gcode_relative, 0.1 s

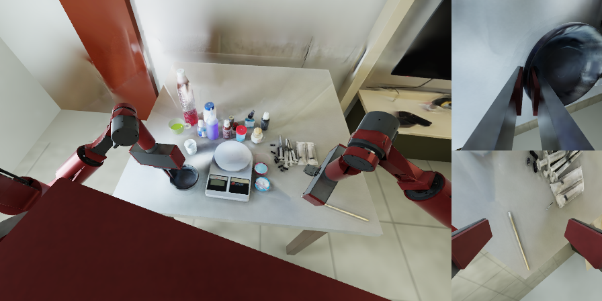R 482 -141 107, 34 0 -94, 90 -28 33, 92. L 387 329 34, 2 -25 -97, 6 -97 25, 8. Base. Head 19 54. Camera 93 23 711, 55 19 -81, 33 -94 1

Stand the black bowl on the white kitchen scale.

T1 G91 G1 X0.0 Y0.0 Z0.0 A0.0 B0.0 C0.0 S91.6
T2 G91 G1 X2.1 Y-1.8 Z12.4 A0.1 B0.2 C0.1 S0.0
